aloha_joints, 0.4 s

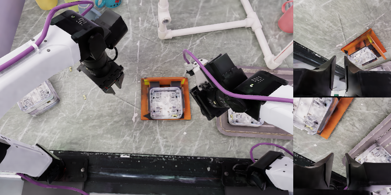R joints 38 73 45 -43 1 0, 189 -160 80, 27 20 -94, 60 -80 1, 30. L joints -34 94 77 -71 -5 -82, 233 122 134, 8 4 -100, 74 -67 3, 21. Camera -2 7 706, 34 3 -94, 3 -100 -2
[-0.586, 1.642, 1.344, -1.242, -0.082, -1.432, 0.24, 0.660, 1.283, 0.794, -0.743, 0.009, 0.002, 0.35]

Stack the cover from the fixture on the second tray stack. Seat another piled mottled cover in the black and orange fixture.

[-0.144, 1.527, 1.229, -1.307, -0.247, -1.674, 0.24, 0.891, 1.512, 0.999, -0.725, -0.154, -0.425, 0.35]
